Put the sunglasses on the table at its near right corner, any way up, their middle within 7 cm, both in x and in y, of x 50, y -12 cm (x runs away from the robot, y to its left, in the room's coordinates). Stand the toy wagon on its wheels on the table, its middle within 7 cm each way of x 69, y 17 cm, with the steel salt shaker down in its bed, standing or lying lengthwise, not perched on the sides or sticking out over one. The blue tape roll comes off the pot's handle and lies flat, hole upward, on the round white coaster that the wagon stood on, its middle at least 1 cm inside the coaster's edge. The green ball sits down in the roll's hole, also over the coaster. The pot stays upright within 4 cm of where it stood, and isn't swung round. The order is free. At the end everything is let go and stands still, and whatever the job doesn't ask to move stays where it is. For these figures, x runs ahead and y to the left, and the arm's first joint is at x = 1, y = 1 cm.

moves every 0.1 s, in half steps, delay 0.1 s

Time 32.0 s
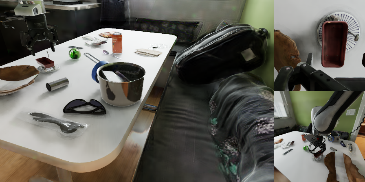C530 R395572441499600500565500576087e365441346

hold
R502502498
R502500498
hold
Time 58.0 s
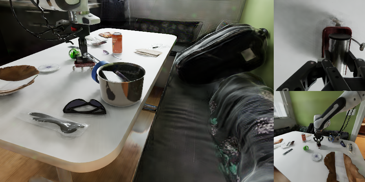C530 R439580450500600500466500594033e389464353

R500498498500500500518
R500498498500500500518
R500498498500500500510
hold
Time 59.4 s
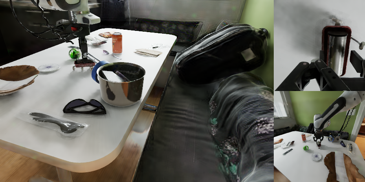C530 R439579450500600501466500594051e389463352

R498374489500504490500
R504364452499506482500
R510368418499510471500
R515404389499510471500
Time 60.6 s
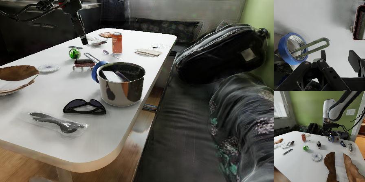C530 R449552427525597506474501597046e378432335

R509492410505504485500
R515494401505504483500
R507494420502504486500
R505502422504504487500
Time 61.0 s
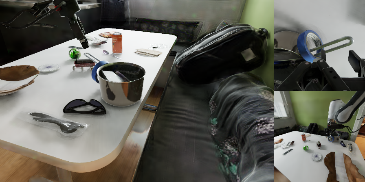C530 R453552413533594507476501597046e376427330

R504506430505504485500
R506510430505504485500
R502512438504502487500
R500508449504502490500
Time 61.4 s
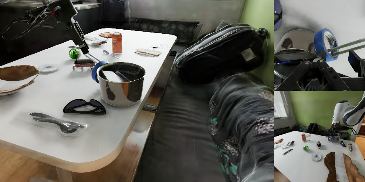C530 R455554405539592508478501598046e375425328

R497510467503502492500
R495512479503500492500
R496512489501500492500
R497516491501500492500
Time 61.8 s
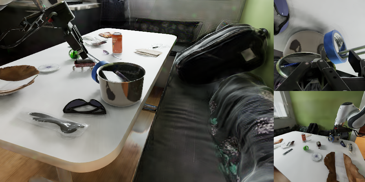C530 R455556400542590509479500598046e373425328

R501518494501500492500
R505522497501500492500
R507522497501500492500
R506518499499500494500
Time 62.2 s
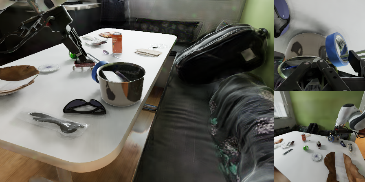C530 R455559399543589510480499598046e372425329

R506510499499500494500
R506504501
R506500503
R506500503
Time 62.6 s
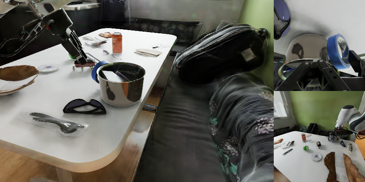C530 R455560398544589510481499598046e371427331

R504500503
R504500503
R504502503
R502502502
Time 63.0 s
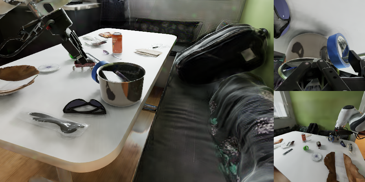C530 R455560398546588510480499598046e371427331

R504500503
R504498503
R504498503
R503498505
R502498502
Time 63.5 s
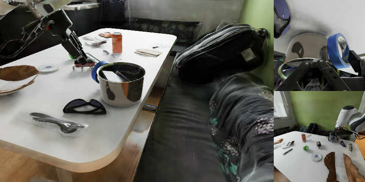C530 R455561398546588510480499598046e370427332

hold
hold
hold
R514520502498498500500
R523536506
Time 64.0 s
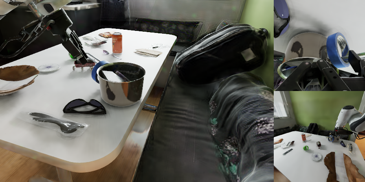C530 R455560398546588510480499598046e371428332

R525538506
R527544509500496500500
R525542510
R521540510
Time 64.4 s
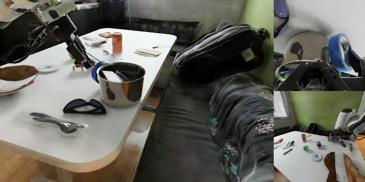C530 R459565399547588509479501598046e372431336

R515528509
R513524508
R511520508
R511518508
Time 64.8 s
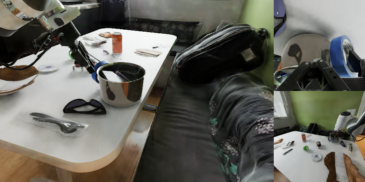C530 R461570399547588509478501598046e374435339

R507516507
R507516507
R507518507
R507516507
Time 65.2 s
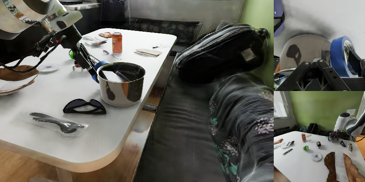C530 R462571399547588509478501598046e375436340

R507516505
R505512505
R503508505
R501504504
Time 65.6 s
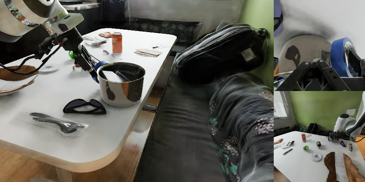C530 R463573400547588509478501598046e376438342

R501502504
hold
hold
R500500500500500500460
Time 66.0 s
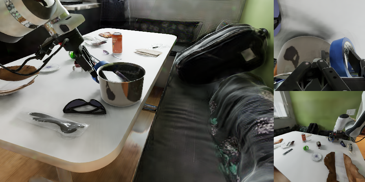C530 R463574400547588510478500598046e377438342

R498500500500500500460
R498500500500500500460
R498500500498500500468
R498500500498500500474
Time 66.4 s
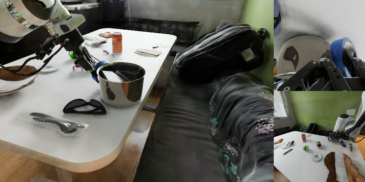C530 R463574400546588510478500598027e377438342

R498500500498500500474
R498500500500500500474
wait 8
R491490507
R484480513
R479464515
R480448511
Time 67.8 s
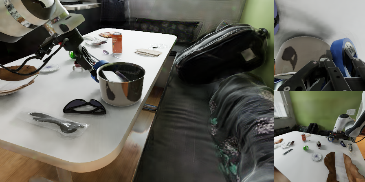C530 R461573402546588511477500597026e376437341

R481434507
R479424503
R461432514
R443444525
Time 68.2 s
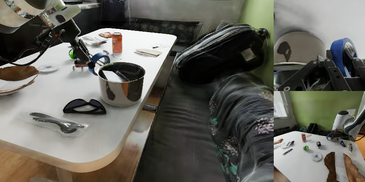C530 R459566406547587511477500597026e373434339

R439460526
R434468531
R435472536498506502490
R445472535500506500490
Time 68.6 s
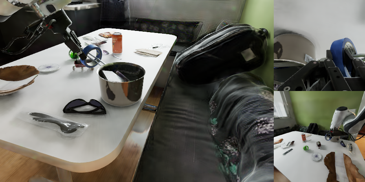C530 R448561413546588511475500597026e367431337

R446470544500506502490
R445468548502506502490
R448470544501506504490
R440474545504506515490
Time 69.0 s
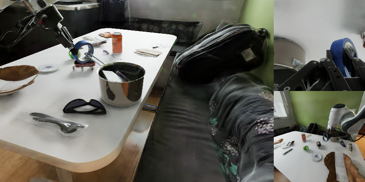C530 R438559421545588512475500597026e364430337

R432478543504504527490
R443478535503502529490
R450478530506500536490
R453478525507500542490
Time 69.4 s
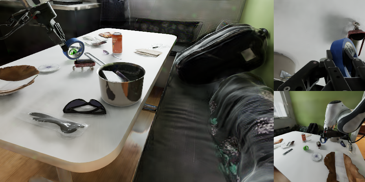C530 R427559427535593513477495597026e365430336

R450484522508498550490
R447484524509496552490
R449488524509494552490
R449492526509494552490
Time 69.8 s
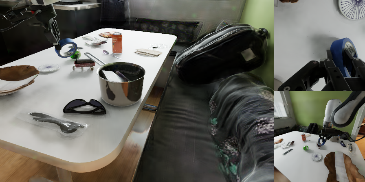C530 R418559431510598518478485596026e373429333

R449498526509496552490
R451504528509496552490
R454514531509496552490
R458522533511496555490
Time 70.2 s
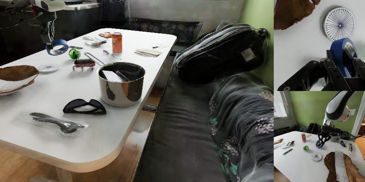C530 R407560434482596522482475595026e380430332

R461530536511496555490
R470534535511496553490
R485526530508498538490
R491526527507500534490
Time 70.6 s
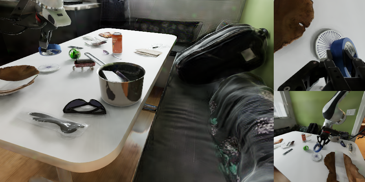C530 R398565438455585526488465593026e389436334

R492522525507500530490
R490518523506500527490
R497516520506500525490
R503512517505500519490
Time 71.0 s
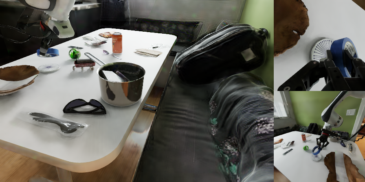C530 R395568440445578528491461592026e394441337

R506510515503500517490
R506508513503500517490
R504508511503502517490
R504510511503502517490
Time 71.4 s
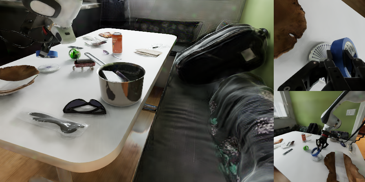C530 R393570441438573529494459591026e398445338

R509508508502502514490
R511504506500502510490
R515500507501502506490
R515496505
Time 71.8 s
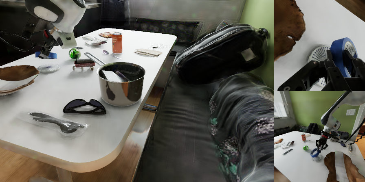C530 R392572442434569529496458591026e400448339

R515494505
R514494502
R514496500
R510500500
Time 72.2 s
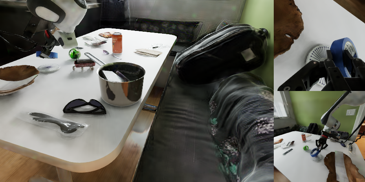C530 R393571442434568530497457590026e401449339

R504502499
hold
hold
hold
